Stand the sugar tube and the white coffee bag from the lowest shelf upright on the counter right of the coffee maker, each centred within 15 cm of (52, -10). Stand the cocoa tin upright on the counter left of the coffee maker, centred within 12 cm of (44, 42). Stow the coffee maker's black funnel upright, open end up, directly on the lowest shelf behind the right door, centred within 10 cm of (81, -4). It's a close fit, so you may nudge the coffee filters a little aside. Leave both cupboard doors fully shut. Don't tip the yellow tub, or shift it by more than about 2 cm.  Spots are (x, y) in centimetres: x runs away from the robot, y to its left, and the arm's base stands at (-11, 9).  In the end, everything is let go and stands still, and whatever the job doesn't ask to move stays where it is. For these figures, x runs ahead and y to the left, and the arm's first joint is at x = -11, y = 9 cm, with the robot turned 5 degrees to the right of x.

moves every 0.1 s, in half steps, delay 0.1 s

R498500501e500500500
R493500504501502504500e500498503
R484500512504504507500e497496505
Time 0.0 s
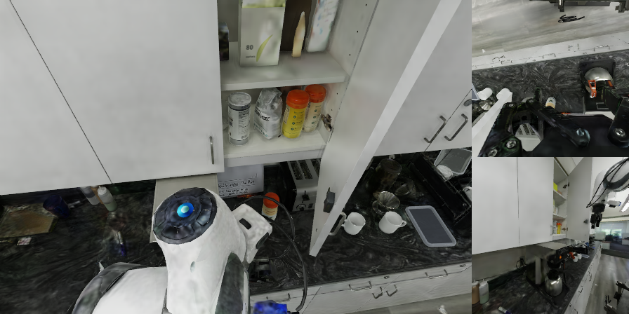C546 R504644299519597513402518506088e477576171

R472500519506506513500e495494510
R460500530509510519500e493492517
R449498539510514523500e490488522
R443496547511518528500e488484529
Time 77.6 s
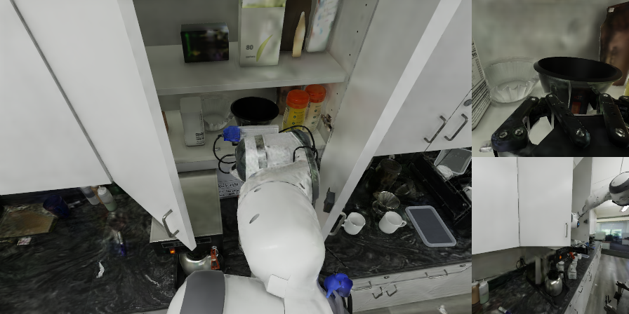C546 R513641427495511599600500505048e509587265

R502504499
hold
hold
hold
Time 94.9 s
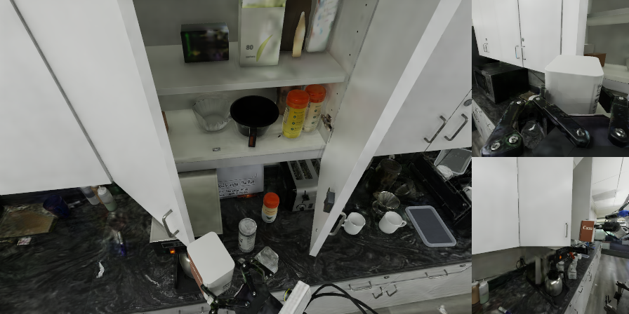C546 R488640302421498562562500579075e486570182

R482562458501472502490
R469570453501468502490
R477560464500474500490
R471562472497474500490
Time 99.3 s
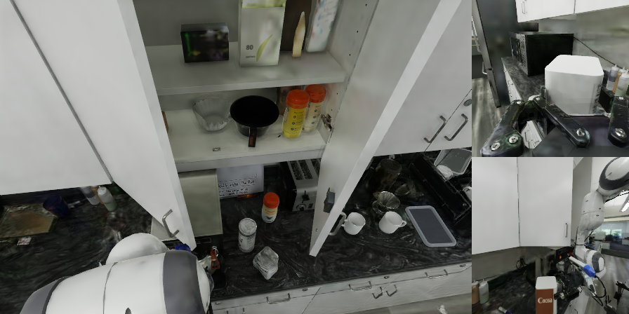C546 R400717314406508534534500594075e465592274

R466594537500508497490
R467602542499512498490
R470586529499508498490
R468590530500508500490
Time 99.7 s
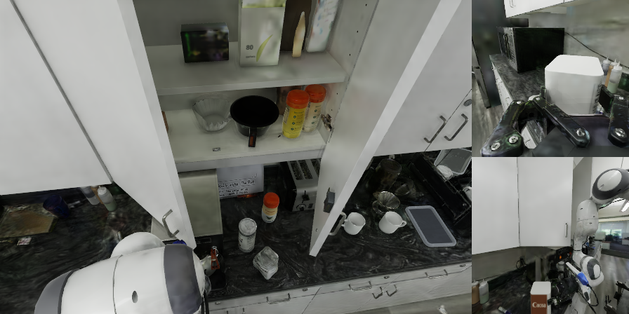C546 R398727320409509541541500591075e462601280

R468592533500510500490
R466598540501514502490
R470584529501510502490
R470590526500508503490
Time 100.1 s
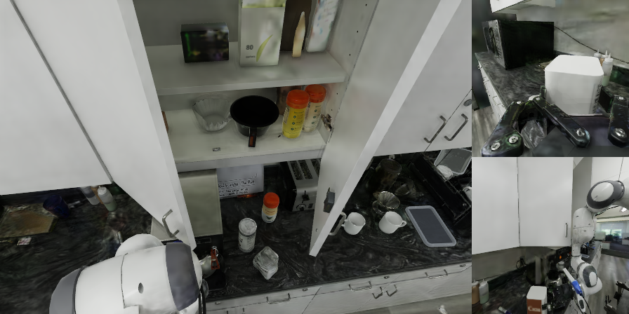C546 R396737327413510549549500587075e460611284

R471592525500508503490
R473594526500508503490
R475576517
R476572505501502502490
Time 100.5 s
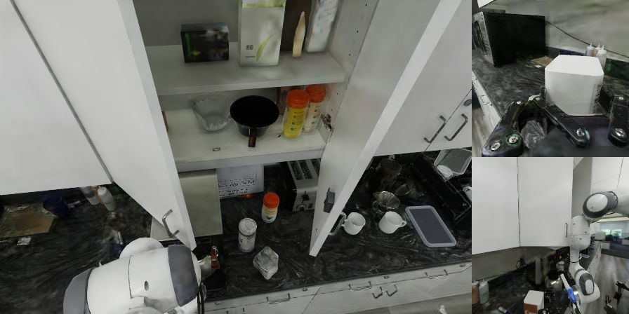C546 R395748332416510554554500584075e458621288

R477566498
R480562496
R481558493
R481550490
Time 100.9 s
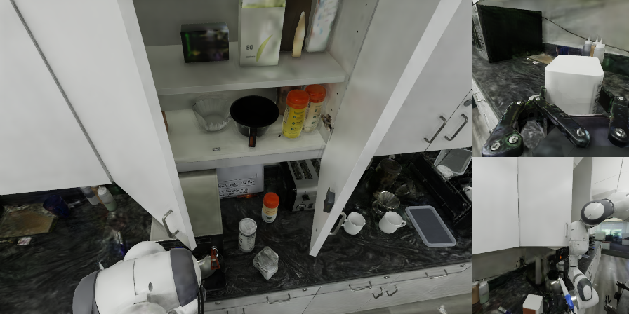C546 R394755334417510555555500583075e457628290

R482544489
R482538489
R483536486
R483536486
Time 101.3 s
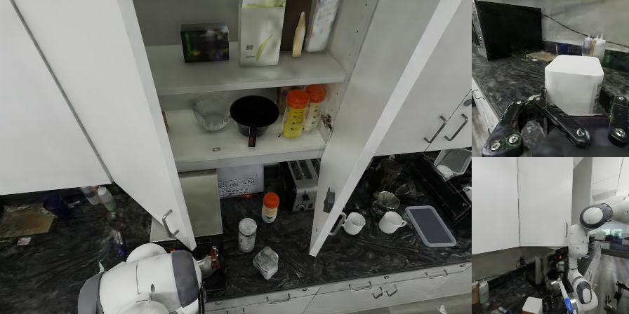C546 R394759335417510555556500583075e457633290

R484536485
R484532485
R483526483
R483520483
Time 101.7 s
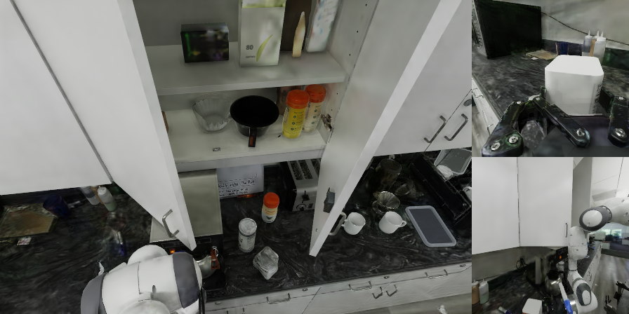C546 R394762335417510555556500583075e457635291

R484516485
R484514485
R484514482
R486514483
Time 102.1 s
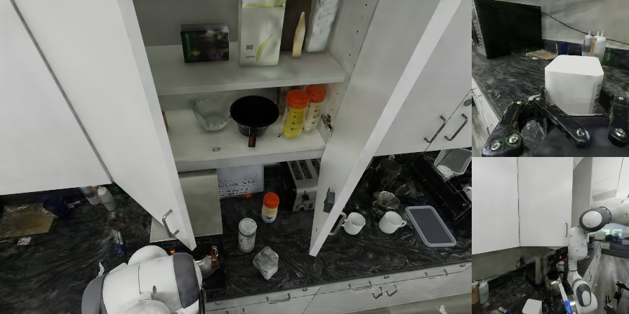C546 R393763335417509555556500583075e457636291

R488512486
R492508491
R496504495
hold
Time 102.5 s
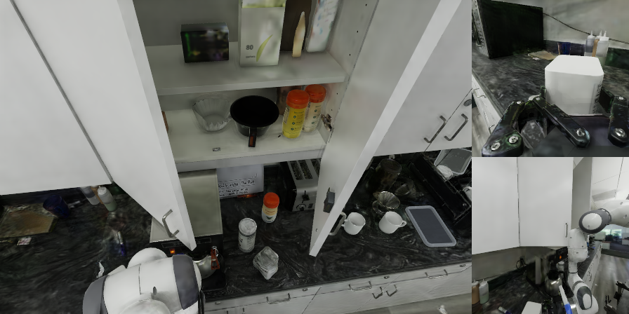C546 R392764333417508555555500583075e456639291

hold
hold
hold
hold
hold
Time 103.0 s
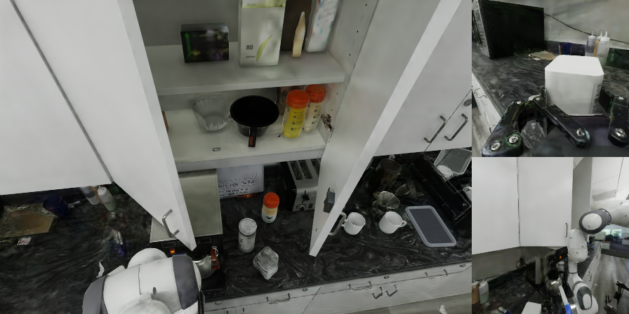C546 R391764333416508554555500584075e456639291

hold
hold
R503502500499502498514
R503502500499502498513
R503502500499502498513
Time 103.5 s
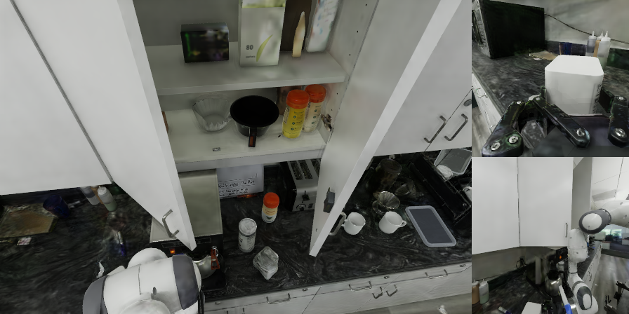C546 R391764333416508554554500584078e456639291

R503502500499502498506
hold
hold
hold
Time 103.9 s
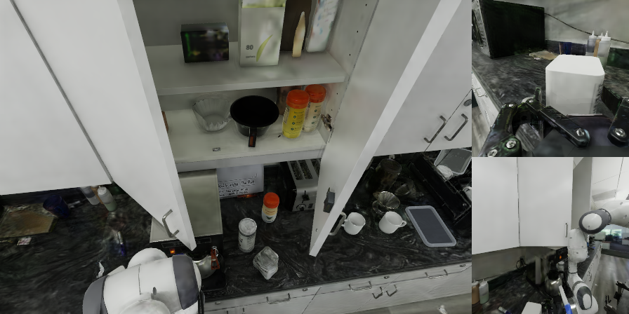C546 R391764333416508554554500584087e456639291

hold
hold
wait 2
R510476494
R518454487
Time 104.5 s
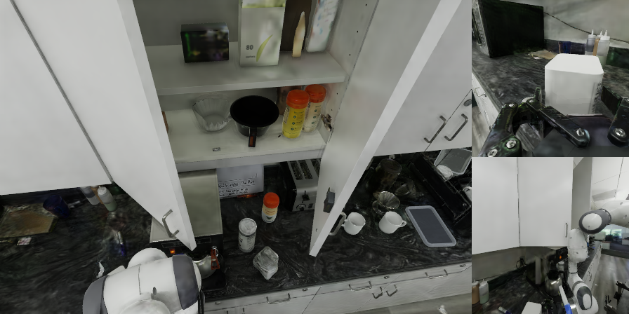C546 R392764333417509555555500584087e456638291

R534412478
R547378472
R544344477497498497500
R534324484496496493500
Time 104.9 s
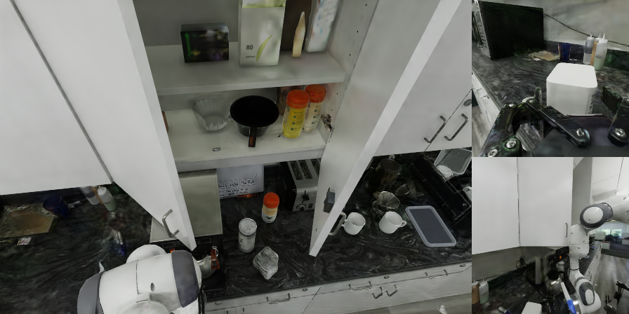C546 R395757331417510555555500583087e457629290

R521360487495496494460
R499360496491494489460
R483360504485494486460
R481346503487498488460
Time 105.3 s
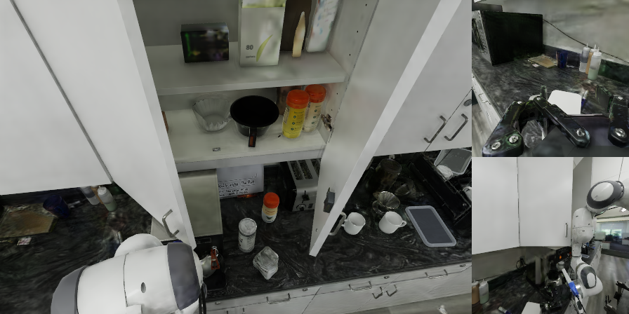C546 R398737331418515555555498584069e460607282

R487328501488502489460
R506320489492508497460
R524320476494514500460
R537322470495516504466
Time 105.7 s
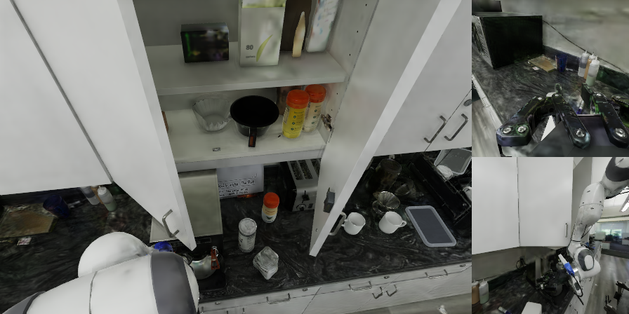C546 R396716333419522555556498583029e463587267

R543326468497518505476
R543324468498518507485
R539322469500518506495
R538320467501518507500
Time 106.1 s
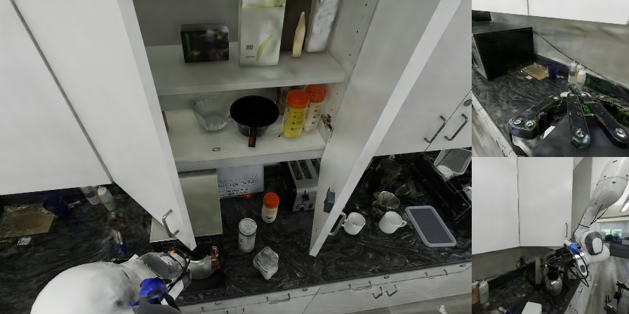C546 R402693331425522562563498577000e470571245

R524364473501512507500
R524364473501512507500
R527362474501512507500
R530346477501514507500
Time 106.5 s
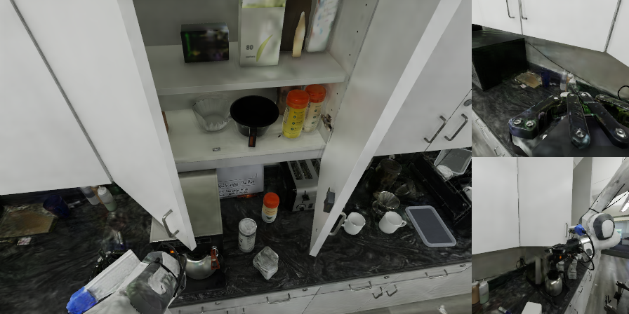C546 R407673328430522568569498572000e478564221

R531328475502516509500
R533318471504516507500e559528313
R522364473504512507500e539528360
R523366475504512507500
